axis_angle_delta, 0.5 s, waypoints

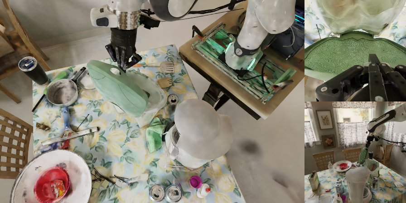R 622 -145 420, 27 12 -95, -28 96 4, 0. Camera 808 215 962, -30 -34 -89, -76 65 1

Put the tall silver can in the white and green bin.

position: -1.4 -1.0 1.0; rotation: -0.78 0.34 -0.52 3.3; gripper: 0.0
